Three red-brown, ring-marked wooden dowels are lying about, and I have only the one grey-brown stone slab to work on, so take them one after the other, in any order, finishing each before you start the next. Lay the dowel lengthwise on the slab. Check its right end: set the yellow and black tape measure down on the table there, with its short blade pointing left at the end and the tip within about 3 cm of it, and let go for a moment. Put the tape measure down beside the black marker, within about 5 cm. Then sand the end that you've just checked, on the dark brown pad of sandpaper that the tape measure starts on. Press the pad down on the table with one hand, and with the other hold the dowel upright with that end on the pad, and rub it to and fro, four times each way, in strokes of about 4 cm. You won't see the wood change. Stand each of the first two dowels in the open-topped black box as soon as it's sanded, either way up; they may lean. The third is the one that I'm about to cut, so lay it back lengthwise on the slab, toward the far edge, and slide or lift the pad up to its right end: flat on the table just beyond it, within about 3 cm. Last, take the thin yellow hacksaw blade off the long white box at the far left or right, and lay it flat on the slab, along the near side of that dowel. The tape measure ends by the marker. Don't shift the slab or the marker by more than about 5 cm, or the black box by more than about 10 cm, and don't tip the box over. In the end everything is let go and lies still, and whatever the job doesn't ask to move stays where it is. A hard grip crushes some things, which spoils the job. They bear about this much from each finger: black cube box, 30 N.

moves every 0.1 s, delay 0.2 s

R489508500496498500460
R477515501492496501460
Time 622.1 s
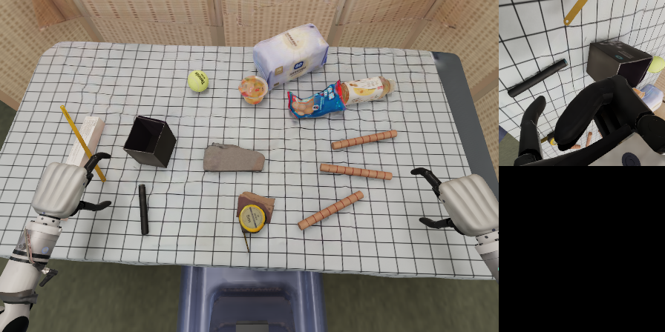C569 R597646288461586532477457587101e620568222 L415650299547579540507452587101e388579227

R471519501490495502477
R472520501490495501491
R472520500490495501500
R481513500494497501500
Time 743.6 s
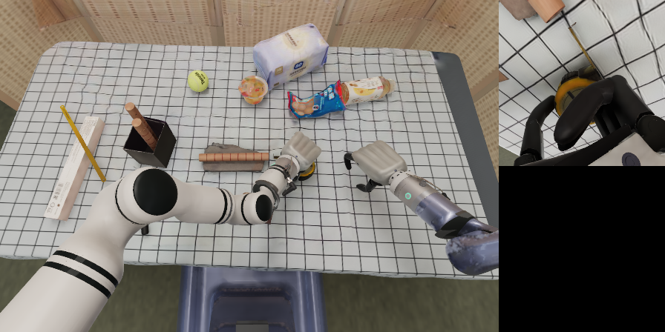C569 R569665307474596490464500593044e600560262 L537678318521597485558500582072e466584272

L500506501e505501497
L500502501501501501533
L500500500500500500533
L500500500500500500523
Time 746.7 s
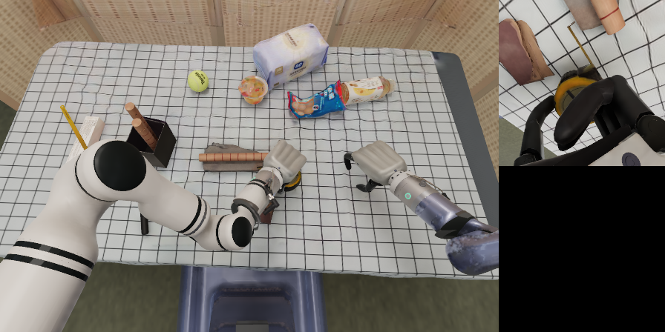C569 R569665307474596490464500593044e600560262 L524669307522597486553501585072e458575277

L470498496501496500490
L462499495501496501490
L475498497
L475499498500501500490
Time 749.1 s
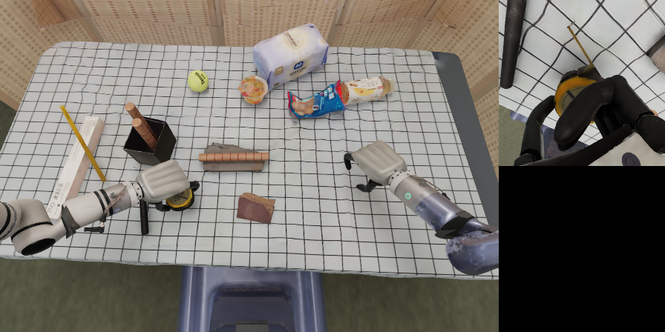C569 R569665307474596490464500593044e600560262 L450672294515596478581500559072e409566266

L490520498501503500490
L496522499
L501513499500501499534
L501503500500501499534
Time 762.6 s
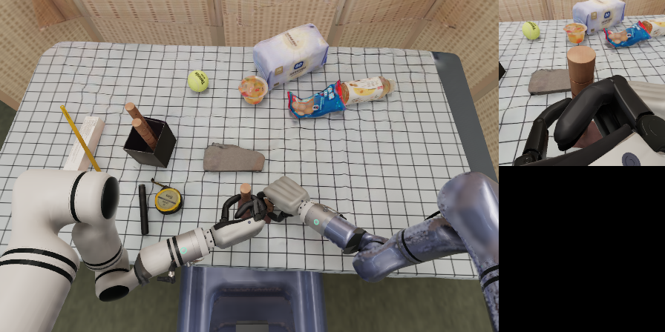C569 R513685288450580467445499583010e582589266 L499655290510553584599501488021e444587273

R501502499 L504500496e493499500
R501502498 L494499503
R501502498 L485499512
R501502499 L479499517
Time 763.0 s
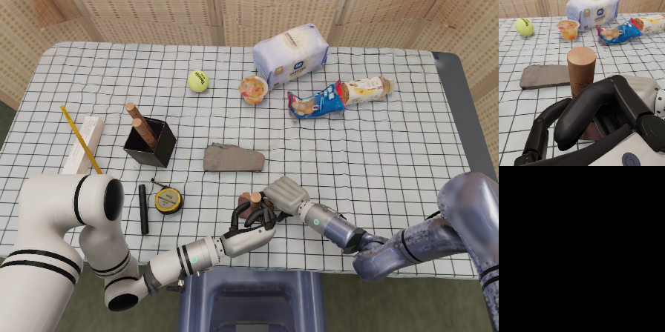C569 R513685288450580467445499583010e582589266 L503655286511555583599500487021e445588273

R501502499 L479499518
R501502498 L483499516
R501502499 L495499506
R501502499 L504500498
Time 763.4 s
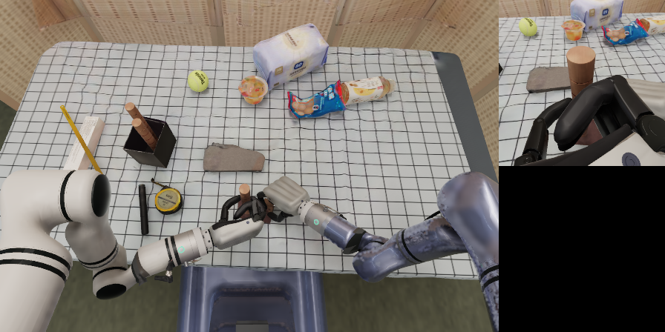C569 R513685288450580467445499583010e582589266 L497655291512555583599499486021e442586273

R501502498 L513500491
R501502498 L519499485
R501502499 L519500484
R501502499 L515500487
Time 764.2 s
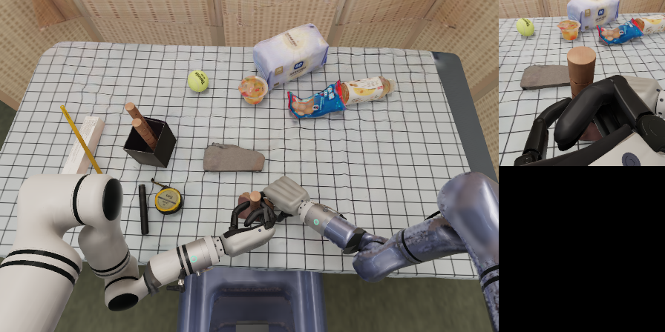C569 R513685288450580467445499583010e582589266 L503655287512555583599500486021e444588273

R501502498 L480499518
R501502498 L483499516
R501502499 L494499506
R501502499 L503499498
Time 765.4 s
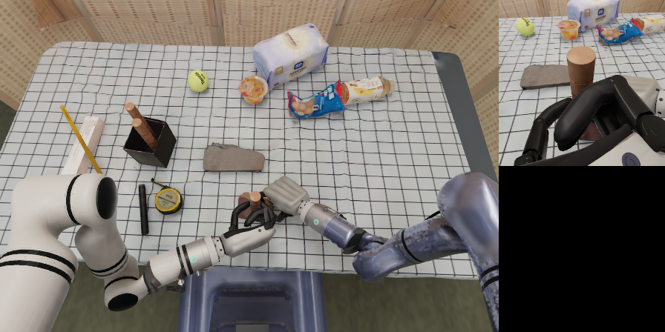C569 R513685288449580467445499583011e582589266 L503655287512555583599499487021e442587273

R501502498 L480499518
R501502498 L483499516e487493501
R501502499 L494499506e493497500
R501502499 L504500498
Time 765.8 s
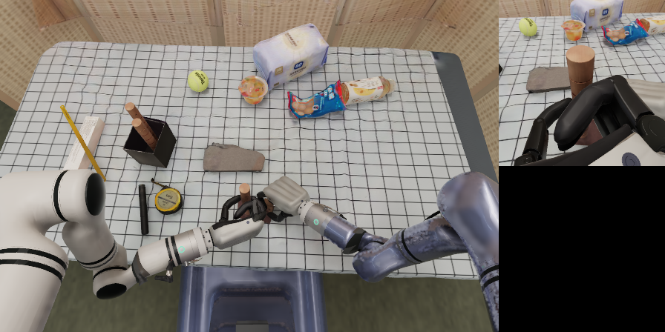C569 R513685288449580467445499583011e582589266 L497655291512555583599499486021e440586273

R501502498 L513500491
R501502498 L519499486
R501502499 L519500484
R501502499 L515500486
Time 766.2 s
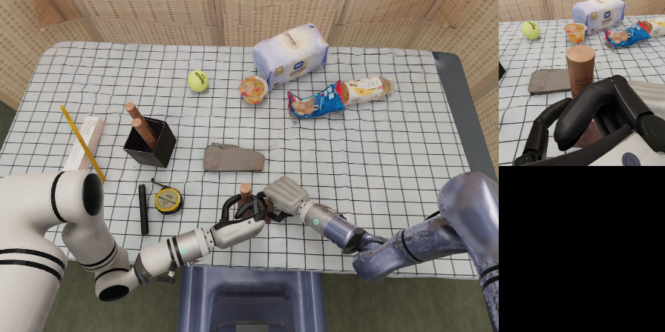C569 R513685288449580467445499583011e582589266 L499655290510553584599501488021e439586273

R501502498 L504499496
R501502498 L494499504
R501502498 L485499512
R501502499 L480499517
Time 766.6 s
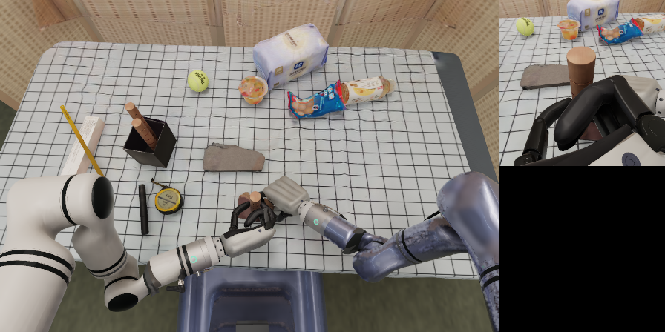C569 R513685288449580467445499583011e582589266 L503655287511555583599499487021e441588273

R501502499 L485499514
R501502498 L487499512
R501502498 L487499512
R501502499 L489499510
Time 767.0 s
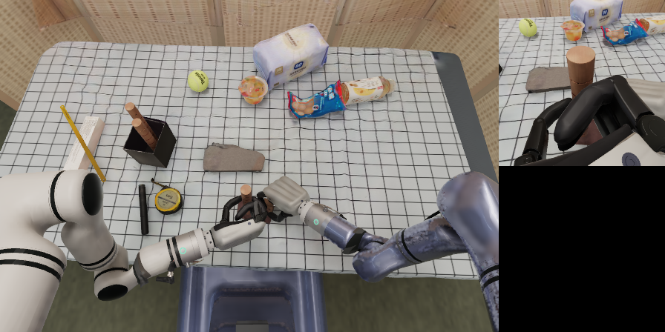C569 R513685288449580467445499583011e582589266 L498655290512555583599499486021e439586273

R501502498 L495494506
R501502498 L498490503
R501502498 L499488502
R501502498 L500491503
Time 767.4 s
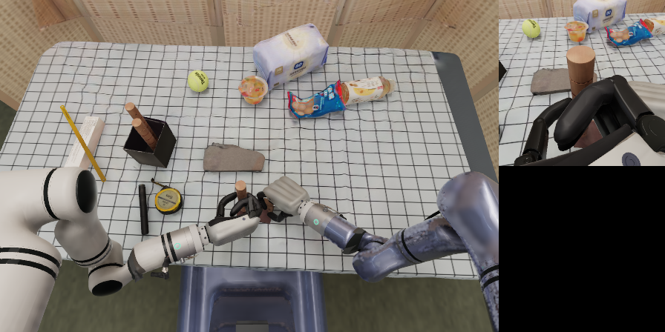C569 R513685288449580467445499583011e582589266 L496655292511555583599500487021e438584274

R501502498 L500491503
R501502498 L500490502
R501502498 L501489503
R501502498 L501488502
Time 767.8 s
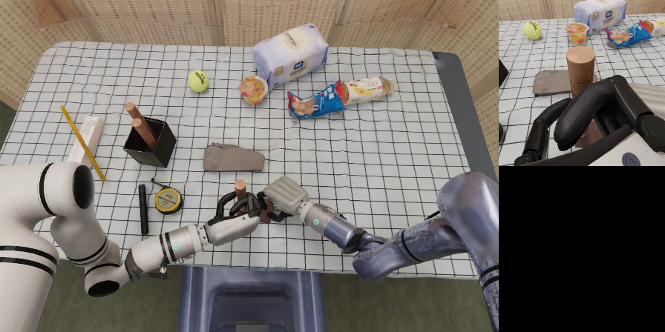C569 R513685288449580467445499583011e582589266 L495652292511555583599501487021e438582275

R501502498 L501489502e496493502
R501502498 L501492503
R501502498 L500495503
R501502498 L500496503
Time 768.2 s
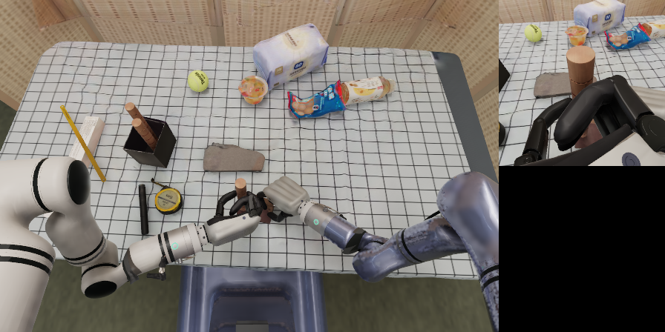C569 R513685288449580467445499583011e582589266 L496650292511555583599501487021e437580275

R501502498 L500496502
R501502498 L500495502
R501502498 L500496502
R501502498 L501498501
R501502498
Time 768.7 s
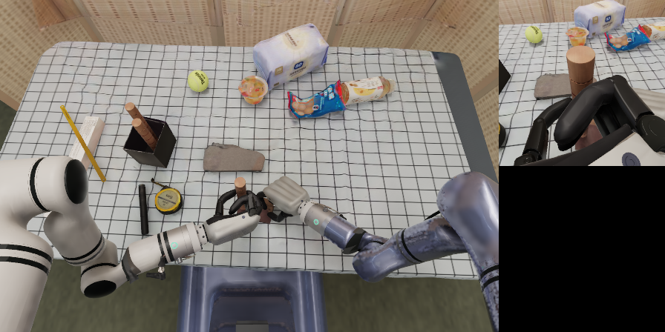C569 R513685288449580467445499583011e582589266 L495649292511554583599500487021e437580275

R501502498
R501502498
R501502498
R501502498
R501502498
R510491498 L499500503497498498490
R518480498 L498500506494495495490
R526475503501501499539 L496500510494492494490
R528476504502501500539 L495500511493492494490
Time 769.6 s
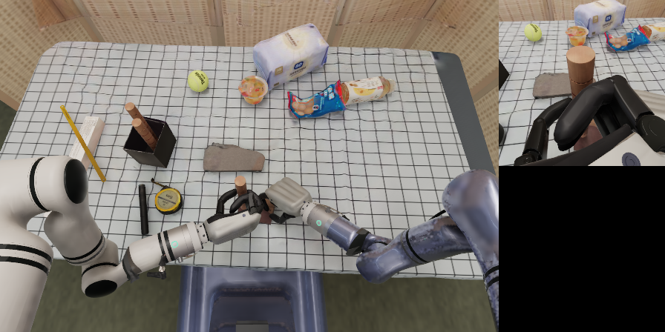C569 R515683287450579466444501583011e584587267 L496649293511557582599497489021e436580275

R530478503502501500520 L496500510492492494490
R518486502501501499505 L497499507496495497490
R520489502501502499500 L497500506496495496490
R527488502501502499500 L496501508494493494490
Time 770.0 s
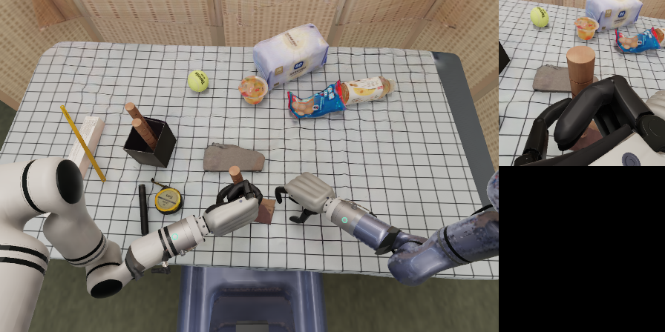C569 R527674288451581468446501584044e592576266 L495649296507564577599488500021e434581275

R535487503502503498500 L496500510493492494490
R521490502 L498500506495495496490
R521491502502501499500 L497500507496495496490
R528488502502501499500 L496501509493493495490
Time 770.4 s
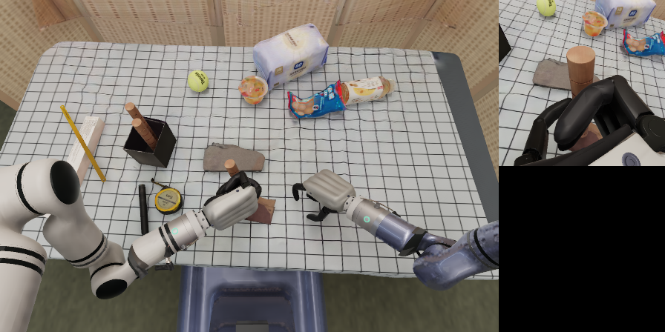C569 R538671288451582470449501586044e597570264 L494649299506569572598480510021e433581274

R535487502502503498500 L495500510493491494490
R522491502 L497500506496494496490
R521490501501501499500 L497501506495495496490
R527487501501501499500 L497501507493493495490
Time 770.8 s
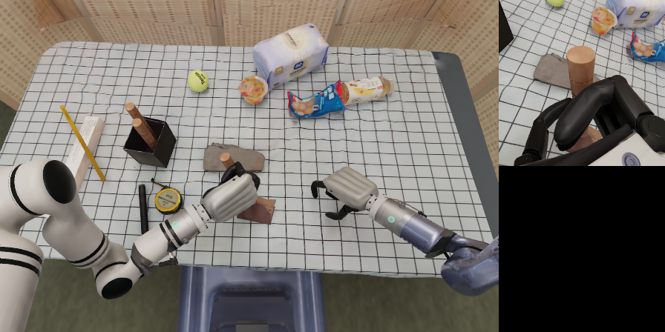C569 R549667289452584473451501587044e601565261 L493648302505575567594475521021e432581274

R535487503502503498500 L495500510493492494490
R522491502 L497501506495495496490
R522491502502501499500 L496501507495495497490
R528488502502501499500 L497501508493493494490
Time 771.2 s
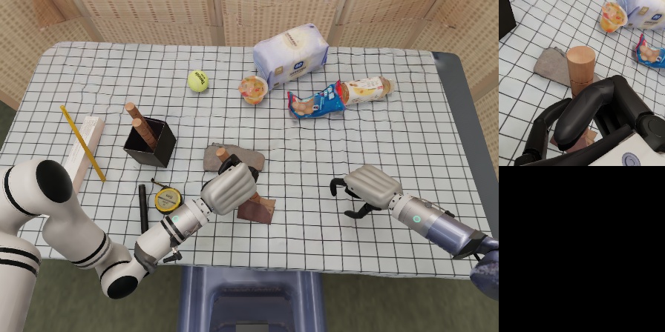C569 R559663289453584474454501589044e604561259 L492649305506580560590470531021e431581273

R536487502502502497500 L496500510493492494490
R520491501 L497501506495495497490
R518492502501501499500 L496501508493493495490
R523489502501502500500 L495502511490489491490
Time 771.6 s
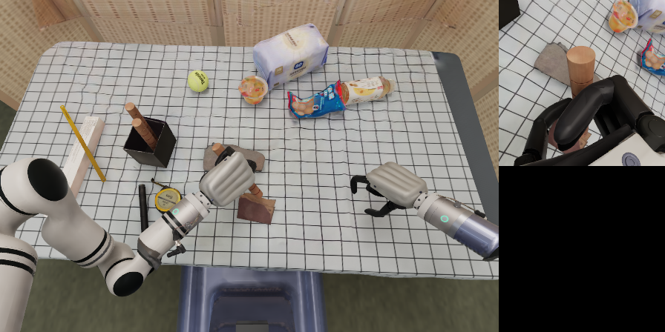C569 R570659289454586477456501590044e606556256 L491649308507584554585467541021e429580273

R519492502 L494502513489488490490
R505497500 L495504512488488490490
R498498500 L494505514488488491490
R499498500 L494506514488488491490
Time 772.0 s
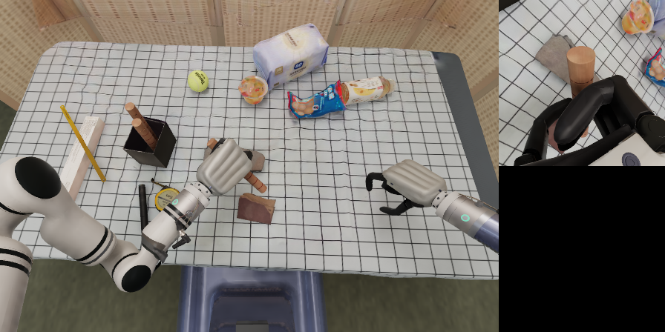C569 R577657290455586478458501591044e607554254 L490650312512591541571463560021e428580273

R499498501 L494508515489487491490
R499498501 L494510516489488490490
R499499500 L494513515488488490490
L493514515488488491490
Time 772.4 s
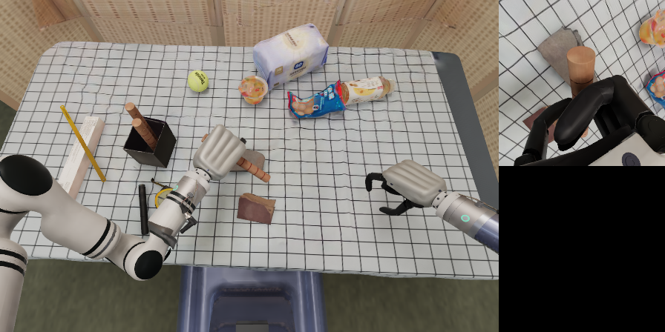C569 R577657290454586478458501591044e607554254 L488652318519594529556465576021e426579273

L494515515488488491490
L494516515489488491490
L495517514489487490490
L495518513488488490490
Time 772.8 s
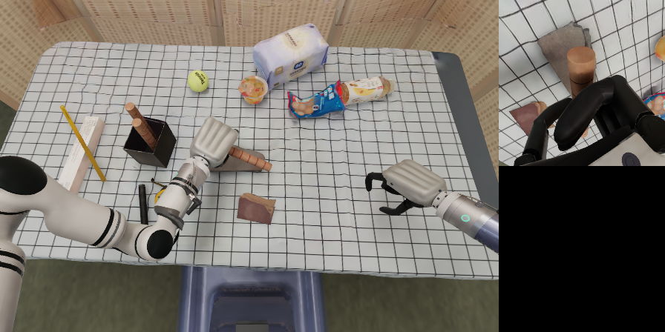C569 R577657290454586478458500591044e607554254 L486658324528594517537473589021e426580272

L495517513488488490490
L494517514488488490490
L495517513488488490490
L495516512488488491490
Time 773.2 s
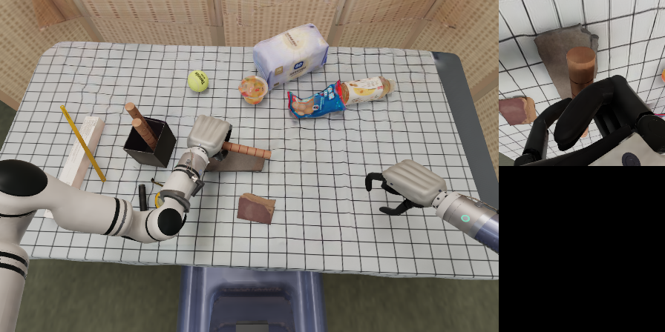C569 R577657290454586478458500591044e607554254 L484665329541591507516485597021e426582271

L497515509491491493490
L499514507494494494490
L499518503496497497490
L498521501
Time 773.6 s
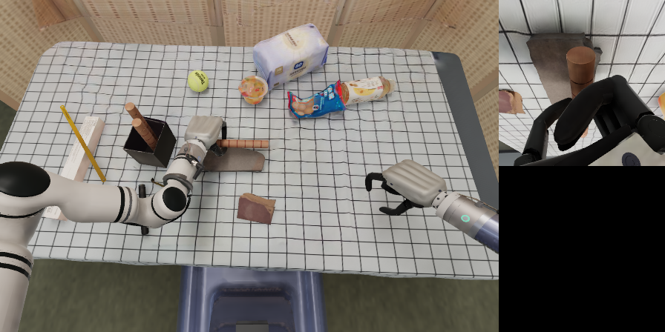C569 R577657290454586478458500591044e607554254 L483671334551586502501498600021e427583271

L500517499
L500513498
L500507500500500500533
L499503500500500500533
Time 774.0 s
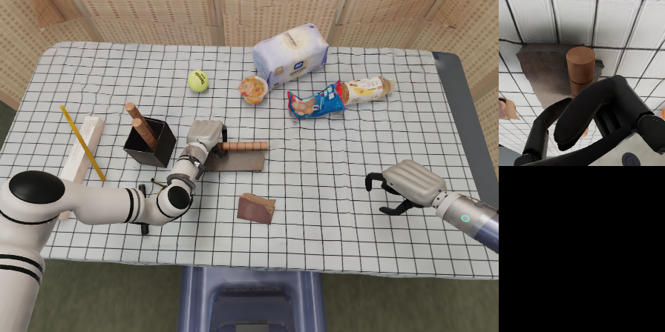C569 R577657290454586478458500591044e607554254 L482678335552585500499500600021e429588270

L499501499500500500521
L499501499500500500505
hold
hold
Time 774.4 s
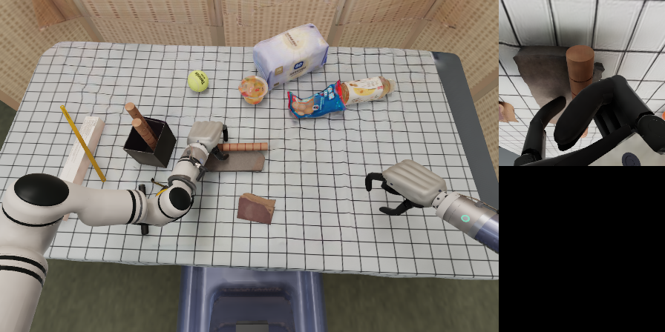C569 R577657290454586478458500591044e607554254 L482679335552585501499500600043e429589269

hold
L499488500
L498476500
L499471492501501501540
L501473480501504502540
